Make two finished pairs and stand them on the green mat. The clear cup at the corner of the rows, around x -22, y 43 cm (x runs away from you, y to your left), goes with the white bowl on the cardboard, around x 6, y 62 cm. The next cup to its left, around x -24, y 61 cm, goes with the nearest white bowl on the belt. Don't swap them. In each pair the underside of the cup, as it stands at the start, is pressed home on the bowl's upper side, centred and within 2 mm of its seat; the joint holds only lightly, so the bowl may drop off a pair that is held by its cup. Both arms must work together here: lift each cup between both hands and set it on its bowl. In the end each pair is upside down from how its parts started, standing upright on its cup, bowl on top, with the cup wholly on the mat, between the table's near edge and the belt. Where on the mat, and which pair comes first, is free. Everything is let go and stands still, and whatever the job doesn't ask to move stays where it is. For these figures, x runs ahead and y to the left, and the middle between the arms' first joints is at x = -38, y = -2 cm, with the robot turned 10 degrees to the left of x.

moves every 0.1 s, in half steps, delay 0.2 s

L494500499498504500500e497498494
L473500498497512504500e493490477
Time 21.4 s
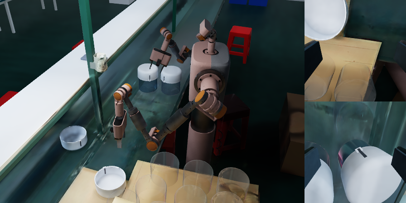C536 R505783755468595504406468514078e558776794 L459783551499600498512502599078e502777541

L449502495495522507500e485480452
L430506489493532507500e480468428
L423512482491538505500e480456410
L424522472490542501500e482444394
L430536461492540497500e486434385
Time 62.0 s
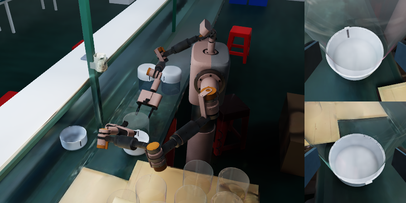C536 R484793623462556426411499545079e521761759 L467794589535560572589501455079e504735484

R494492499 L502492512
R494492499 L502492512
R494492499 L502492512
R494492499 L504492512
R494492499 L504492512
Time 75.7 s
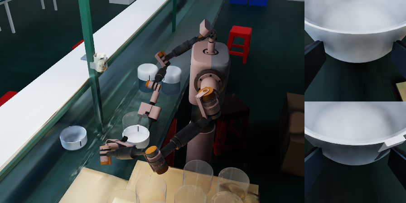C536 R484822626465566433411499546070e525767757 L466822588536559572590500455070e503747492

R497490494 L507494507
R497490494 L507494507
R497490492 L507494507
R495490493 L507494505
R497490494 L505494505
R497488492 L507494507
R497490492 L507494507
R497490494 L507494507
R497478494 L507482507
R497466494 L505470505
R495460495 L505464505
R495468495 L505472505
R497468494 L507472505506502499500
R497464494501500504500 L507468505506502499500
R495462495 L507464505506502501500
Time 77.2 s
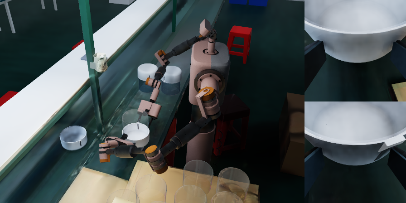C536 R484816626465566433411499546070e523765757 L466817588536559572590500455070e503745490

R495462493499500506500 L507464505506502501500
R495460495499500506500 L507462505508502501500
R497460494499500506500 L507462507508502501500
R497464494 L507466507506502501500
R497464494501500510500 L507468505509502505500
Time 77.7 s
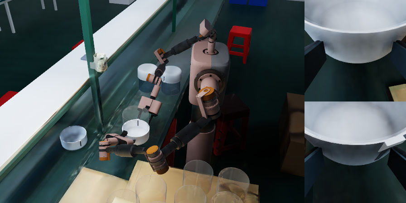C536 R484808626462565434411495546070e521762757 L466809588535556575589504455069e505743487

R497462494504500514500 L507466505513502510500
R497460492504498516500 L509464505515502510500
R497460492504498516500 L511466505515502510500
R499462494505500520500 L509464507518504514500
R499462496505500524500 L509464509521504517500
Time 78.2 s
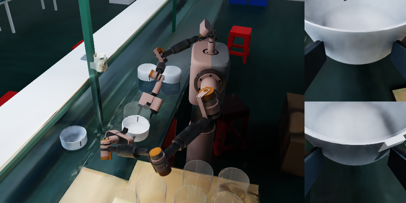C536 R484801626456565437412484545070e519759755 L466802589530552580589515456069e509743483

R499468496505498520500 L511470509516504514500
R500468500505498524500 L512472511518504516500
R500464502506498529500 L510470517523506521500
R500474498503498520500 L512480513516504512500
R500476500503496520500 L510482513516504512500
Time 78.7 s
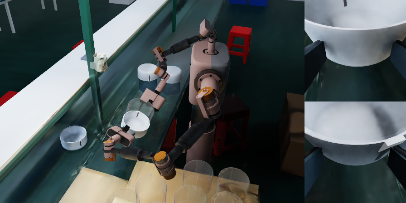C536 R484794628444559442417463542069e518758753 L466795590524543587583537459069e514745479

R499472506506496527500 L510476517521506519500
R501470510507494533500 L513476520523508521500
R501474510507494533500 L513476522523508523500
R500476512507492533500 L511480525523508523500
R500478512507492533500 L511482525523508523500
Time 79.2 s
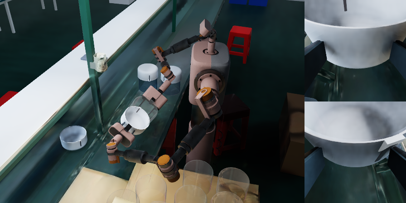C536 R484790630435550443425445538069e517757754 L466790593520534592574556463068e517749478

R500480514507492533500 L514484526523508523500
R500482514507490533500e499486520 L514486526521508521500
R500484516507490533500e497482525 L512488529521510521500
R500484516507488533500 L512488529521510523500
R502484516506488531500 L512490529519510524500
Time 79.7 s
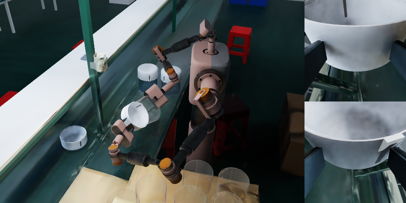C536 R484786636426532441444421527069e519756760 L466787599519520596555579473068e519756481

R500486518508488531500 L512490529519510524500
R500488518508488531500 L512492531519510524500
R498490518508488531500 L512492531519510524500
R498490518508486531500 L512494531517510524500
R499492520510486531500 L512494533517512524500
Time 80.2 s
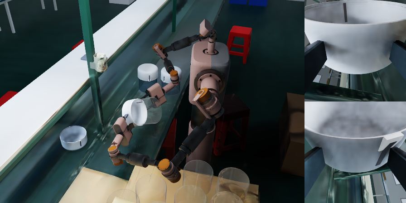C536 R484784641426517435466407515069e520754768 L466785605522509597533593484068e517763487

R499492522510486531500 L512496533515512524500
R499492520510486531500 L510496533516512526500
R499494520510486531500e504474530 L510498533516512526500
R497496523512486529500e502472528 L511500535513512524500
R497494523512486529500 L511500535511510525500
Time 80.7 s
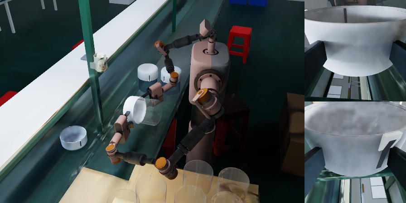C536 R483784647431504428491400503069e523750777 L466784611528502596507600496068e514768496

R497494523512486531500 L511498535512510527500
R497496525514486528500 L509498537512512527500
R497494525514486528500 L509498537512512527500
R497492525514486528500 L509500537510510527500
R497494525516484528500 L507500537510510527500
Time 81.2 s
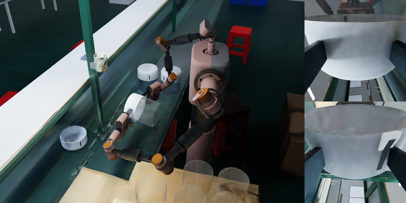C536 R482784654439498421513401492069e525745785 L467784617535500594485599506068e510770504

R495494525516484528500 L507498537510510529500
R495494525516486528500 L505498538508510529500
R498494512508492517500 L507498525504506516500
R496492513508492517500 L507498525504506516500
R496492519513488522500 L508498529505508524500
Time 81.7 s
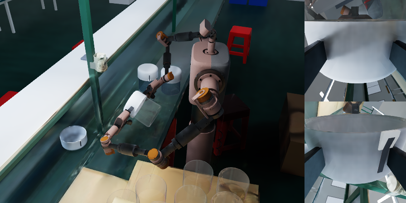C536 R482784661451497413537409482068e527736791 L466784625541502591461591515068e505770513

R496492515510492517500 L507498525504506516500
R496490515510492517500 L507498525504506516500
R495490521513488522500 L508500529503508524500
R494490515510492517500 L509498523502508518500
R494490515510494515500 L509498523502506516500
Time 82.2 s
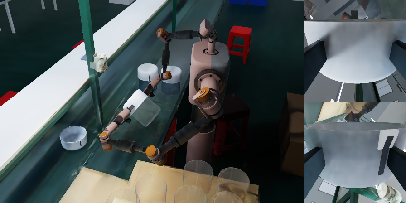C536 R482784665460501408553419476068e527730794 L466783630544507590445581521068e502769518

R497488521513490520500 L508500527503508522500
R496490517510492517500 L507498525502506518500
R496490517510492517500 L507496525502506518500
R499490520513490518500 L506496529503506522500
R498490516510492517500 L506496527502504518500
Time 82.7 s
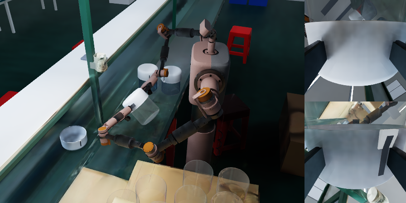C536 R481783670465505407564428472068e528722795 L467784634546512588434571524068e499767521

R498490516512492517500 L506494527502504518500
R498490518515490518500 L506494529501504522500
R498490516512492515500 L506494527502504518500
R500492516512492515500 L506494527502504518500
R501492520515492518500 L504494532501504522500
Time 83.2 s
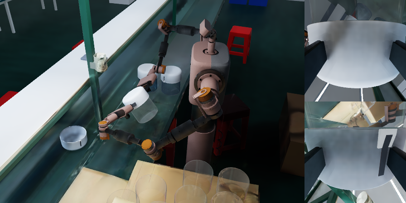C536 R480783677471513405576443469068e528712797 L467784640546521586422557528068e497765524

R498490518512492517500 L504492528501504520500
R498490518512492515500 L506492527500502518500
R499490520517492518500 L506492531501502522500
R500490518514494516500 L506492529503504520500
R500490518512494515500 L506492529500504518500
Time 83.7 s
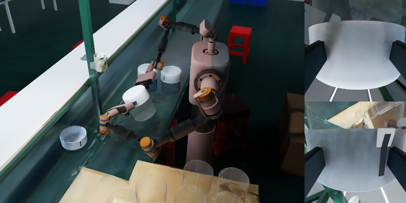C536 R480783683474521406584457467068e530705798 L467784645544529585414543529068e495763526

R501492520514492514500 L506492531499502520500
R499490520514492514500 L506492531501502520500
R499490520514494514500 L506492531500502518500
R501492520516494514500 L507492533498502518500
R501490522516494514500 L507490533499502520500
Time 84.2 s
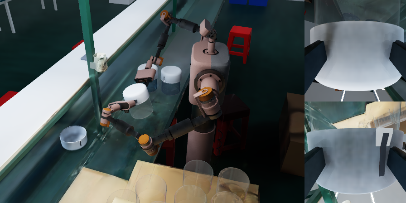C536 R480783690476533409590474467068e532695798 L467784652538539584408526530068e493760528

R499490510507496509500 L507490523502502512500
R501492510507496509500 L507492523499500510500
R500494518512496511500 L506494527498500514500
R499492522514494512500 L507494533498500516500e494494517
R500492514511496509500 L506494527500500512500e496498515
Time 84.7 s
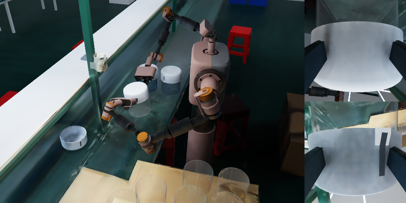C536 R480783696475542413593486467068e535689799 L467784658532546583405513530068e491757530

R500496514509496507500 L508496527499502510500
R500500518511496507500 L506498529497500510500
R501504520511496507500 L507500533495500511500
R501504520511496507500 L507502533495500511500
R500502516509496505500 L506500527497500508500
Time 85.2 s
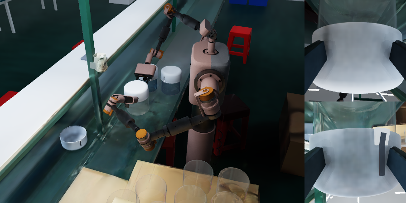C536 R479784702475550417595494468068e537683798 L467785663527552581404505529068e490756533

R500504512508496503500 L505502525497500506500
R500508512508496501500 L505508525496500503500
R500512514508496499500 L506510527496500503500
R500512516506496499500 L506512529494500503500
R500512516506496499500 L506512529494500503500
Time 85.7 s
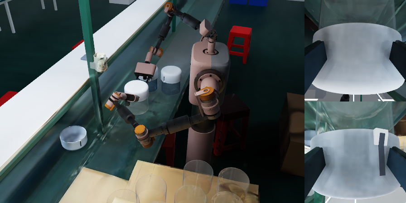C536 R479787708476557422595499470068e537679796 L467788668523558578404501528068e488753537

R498512514508496499500 L506510527494500503500
R499508510506496499500 L505508524
R499512508504496499500 L505510522496500503500
R499518506504498499500 L505516520
R501520506 L505518520496500503500
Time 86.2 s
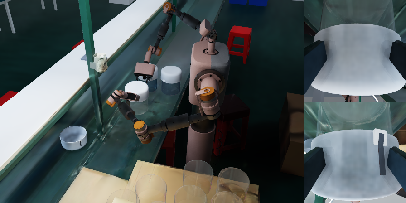C536 R479792714478563426596500471068e535677793 L467793674521563575404501526068e487751544

R501520506502498500500 L503518520496500503500
R501522506502498500500 L505520520496500503500
R499522504502498500500 L505520520496500503500
R501518504502498498500e486506488 L504516518
R500512500e488504489 L504510512
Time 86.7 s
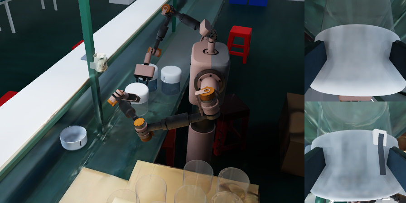C536 R479798717479566428596500472068e533679792 L467799677519567572403500526068e486751548

R499510496 L503508506
R499508496 L503508504
R499508496 L501508504
R500508498 L500506502
R500506500 L500506502
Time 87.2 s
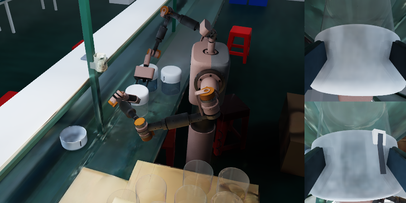C536 R478802719480567428596499473068e531681791 L467803678519567571403500526068e487752550

R500502502500498500514 L500502498500500500514
R503498504 L499498494
R503500510 L498498488
R504500514 L496498484
R507496521 L493496479
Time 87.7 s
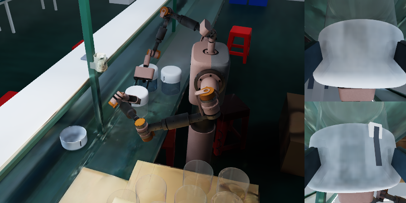C536 R478803719481566428596499474078e531682791 L468803678519567572404500527078e487752549

R507492525 L493492477
R504494518 L496494484
R504490514 L496488486
R504482516 L496482482
R505480520 L493480481
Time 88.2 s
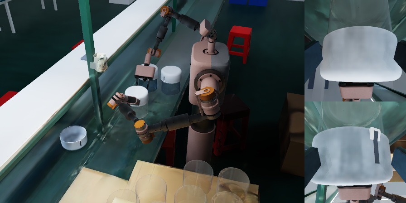C536 R480801723481566427597500474078e532681793 L467802674519567572404500527078e487752545

R504478516 L494476487
R501474510 L495472493
R501472506 L497470494
R503470506 L497470492
R503470508 L497470492
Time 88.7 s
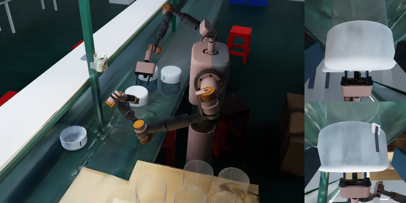C536 R481795726481566427597500474078e535676793 L465796670519567572404500527078e486749542

R501474506 L497472494
R501486504 L499484496
R500494502 L500494498
hold
hold
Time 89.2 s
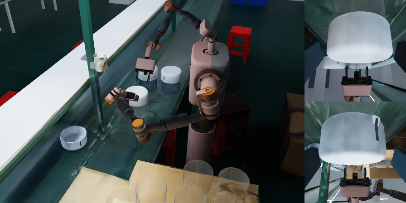C536 R481790728480566427597500474078e538671792 L465791669519567572404499527078e485746540

hold
L502498500501498496500e500500498
L506494497504492487500e502502486
L511488490507482477500e504504467
L518482483510474466500e507508449
L523478477512468454500e512510436
L526476468513462444500e518510423
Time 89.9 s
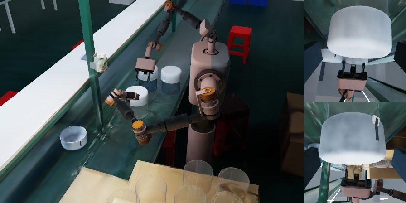C536 R481790728480566427597500474078e538671792 L467788668520562576402511518078e486747536

L525474460513456434500e522508412
L524474452512452426500e530508407
L521478445509450418500e536506404
L516482437509448414500e541504404
L511490432508448410500e547500403
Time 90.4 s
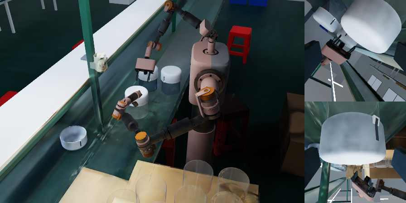C536 R481790728480566427597500474078e538671792 L473780658517539591431570483078e492749513

L508500426508448408500e550496408
L506510425506450408500e553494414
L504518425502452413500e552492422
L505524429501456421500e549492433
L508526436501462431500e547490443
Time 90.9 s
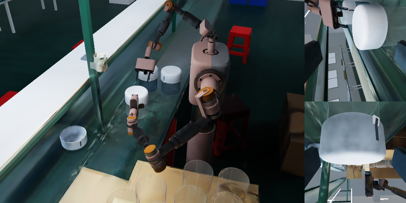C536 R481790728480566427597500474078e538671792 L474780640498527596517595474078e503748492

L509526446500468441500e538492454
L507520459500476458500e530492468
L505514475501486476500e517496479
L502508488501494490500e507498491
L501504496
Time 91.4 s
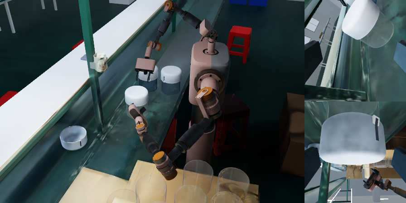C536 R481790728480566427597500474078e538671792 L476784628486529595562577485078e512746481

hold
hold
hold
L488504502498498498500e495498505
L460514503497488492500e485500512
L420528503496476484500e477504523
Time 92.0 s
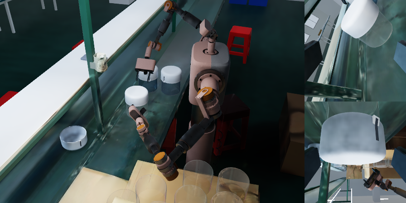C536 R481790728480566427597500474078e538671792 L476785628486530594565575486078e511746482

L383540504496462472500e469508537
L351546500496452470500e460512550
L332552494497444466500e456512560
L316554484499436464500e451510569
L315552475503428461500e450510577
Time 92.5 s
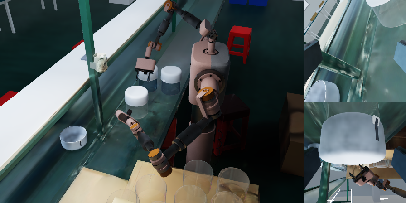C536 R481790728480566427597500474078e538671792 L444796627461540583581557510078e504748491

L320548464507422461500e451508585
L333544456511420462500e453506589
L352538449514418466500e458502592
L373532444516418472500e464500594
L399524443517422476500e470498591
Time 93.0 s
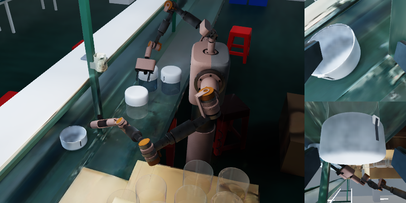C536 R481790728480566427597500474078e538671792 L403808618433554551571527565078e494750509

L424518444517426479500e475496586
L447512451516432482500e480496579
L466508460512442486500e485496571
L480506468513452490500e490494558
L489504477509466493500e493496541
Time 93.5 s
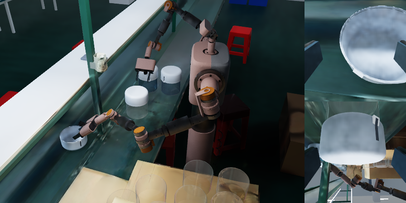C536 R481790728480566427597500474078e538671792 L382814602424564509515505599078e487749530

L496502486503480496500e497498525
L499500496502492498500e499498510
hold
hold
hold
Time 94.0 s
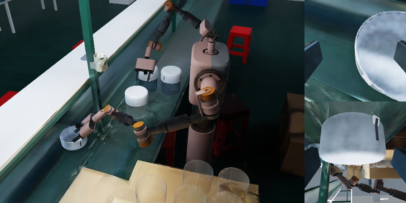C536 R481790728480566427597500474078e538671792 L379814598426567496493499600078e486749539

hold
L492508501
L484516500504500501500
L480520499504500501487
L481524496504500499487
L482522498504500499495
L484520498
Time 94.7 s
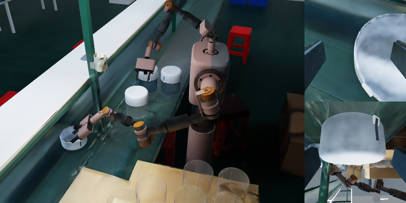C536 R481790728480566427597500474078e538671792 L375817598426567498493496600067e486750541

L484522498502500500492
L484524500502500500492
L486528500
L488524500
L490526499502500500493
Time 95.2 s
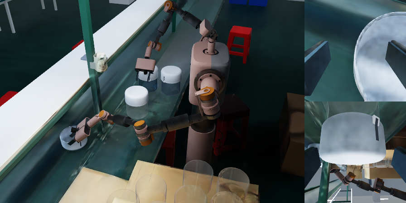C536 R481790728480566427597500474078e538671792 L371823598426567499493494600059e487752546

L490526499502500500493
L490528499
L490526501
L490522501
L488516502
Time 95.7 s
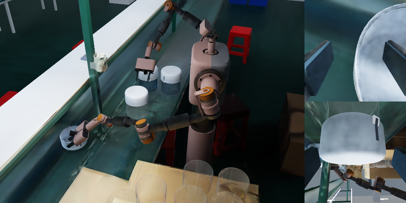C536 R481790728480566427597500474078e538671792 L368829598426567500493493600053e489755553

L492508501500500500460
L498504500500498500460
L500502500500500500467
L500502498500500500482
L502500498498500500489
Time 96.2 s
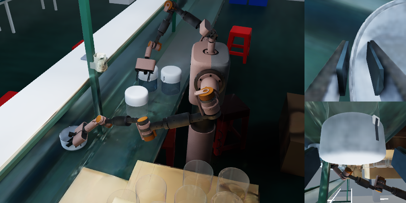C536 R481790728480566427597500474078e538671792 L366831598426567500493493599015e490756559

L500500500500498500489
L500502498500500500489
L500488500
L500476500
L506472497
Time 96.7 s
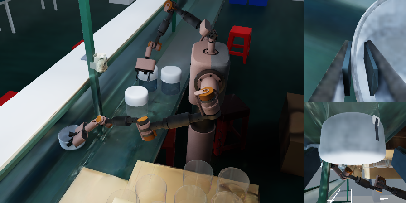C536 R481790728480566427597500474078e538671792 L367831598426567500493493600012e490756558

L510470503
L512472502
L512470502
L510476501
L510476501
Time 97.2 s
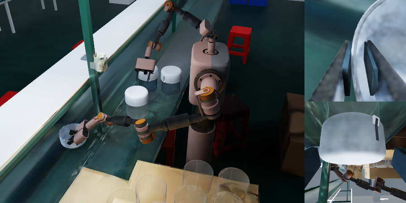C536 R481790728480566427597500474078e538671792 L369825597426568499493494600012e488753550

L512474502
L512472502
L512472502
L512470500
L510476501
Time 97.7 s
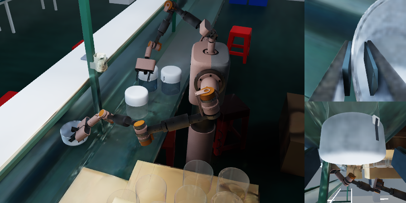C536 R481790728480566427597500474078e538671792 L373819597426568499493494600012e486750543

L504488501
L500496502
hold
hold
L498496502
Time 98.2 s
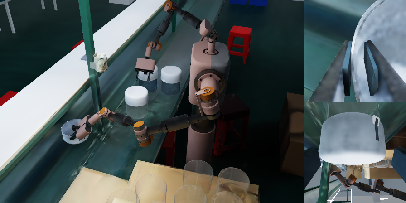C536 R481790728480566427597500474078e538671792 L374816597426568499493494600012e486749538

L502498500500502502490e499500494
L507496495496508503490e501498476
L519496489494514503490e502494453
L532496484493520505490e505492431
L546496480491526505490e511490414
L562500478493528505490e517488405
L576500478495528505490e523486402
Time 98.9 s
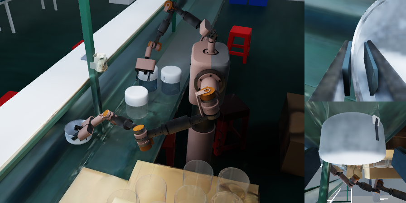C536 R481790728480566427597500474078e538671792 L381815595424565507508499600012e488747527

L586500480494528503490e527484403
L588500482496526501490e529484413
L583500485496522501490e528486426
L569498489498516500490e525488444
L544498494500510500490e516492466
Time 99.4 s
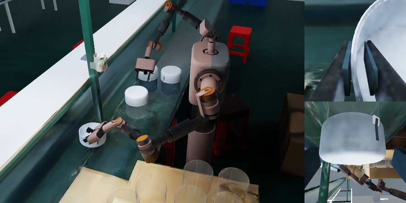C536 R481790728480566427597500474078e538671792 L401815591426564522531503595012e493744506

L518500496e508496485
hold
hold
hold
hold
